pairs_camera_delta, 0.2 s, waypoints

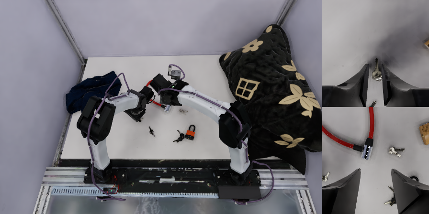R 55 -35 963, 13 -14 98, 99 12 -11, 54. L -137 59 1067, -35 23 91, 57 -71 41, 21. Camera 965, -4 -50 -87

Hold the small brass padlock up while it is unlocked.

R: rotation rx=+0.0 ry=-0.3 rz=+0.5 grip=+2 | L: position x=+1 y=+1 z=+2 rotation rx=+0.2 ry=+0.3 rz=+0.3 grip=-3
